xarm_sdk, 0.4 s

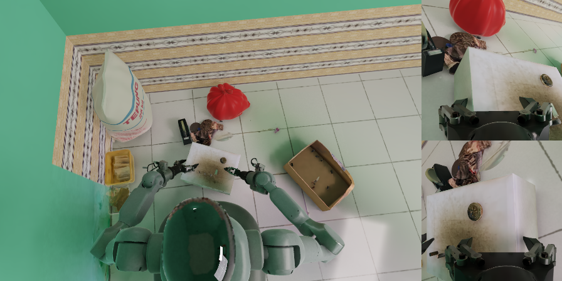R 385 -117 148, 35 51 -79, -20 -78 -59, 90. L 438 105 143, 50 -60 -63, -38 -80 46, 90. Camera 53 -24 1584, 34 2 -94, 1 -100 -1
right.set_servo_cartesian([384.7, -117.1, 147.6, -143.2, -9.6, -21.8])
right.set_gripper_position(792)
left.set_servo_cartesian([438.5, 105.2, 142.7, 143.8, -38.8, -0.7])
left.set_gripper_position(796)

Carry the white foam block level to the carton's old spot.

right.set_servo_cartesian([401.0, -173.3, 155.4, -141.8, -9.9, -20.6])
right.set_gripper_position(772)
left.set_servo_cartesian([441.0, 26.4, 150.0, 141.5, -38.8, 0.9])
left.set_gripper_position(779)
